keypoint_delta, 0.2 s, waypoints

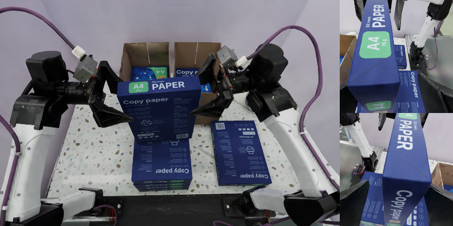R 48 406 307, -98 0 -19, -19 -10 98, 86. L -110 401 286, 100 5 0, 0 -8 -100, 86. Camera 851, -1 84 54, 100 2 0

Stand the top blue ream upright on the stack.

R497524514499493500501516511 L499516511507506513490523519
